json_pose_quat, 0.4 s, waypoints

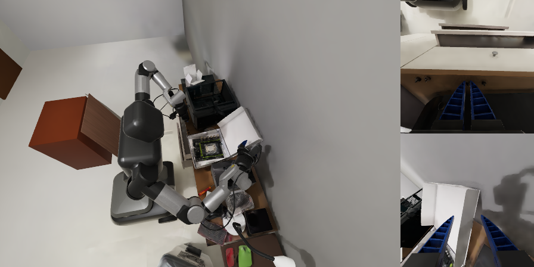R 612 -82 216, 60 70 -39, 63 -72 -31, 66. L 270 328 13, 22 0 -98, -6 100 -1, 10. Camera 219 -460 1120, 10 50 -86, 98 -20 0
{"right": {"position": [0.612, -0.082, 0.216], "rotation": [0.312, -0.806, -0.211, -0.457], "gripper": 0.066}, "left": {"position": [0.270, 0.328, 0.013], "rotation": [0.109, -0.033, 0.993, -0.002], "gripper": 0.010}}

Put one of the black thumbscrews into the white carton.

{"right": {"position": [0.612, -0.082, 0.215], "rotation": [0.312, -0.806, -0.212, -0.456]}, "left": {"position": [0.262, 0.348, 0.078], "rotation": [0.109, -0.040, 0.993, 0.013], "gripper": 0.000}}
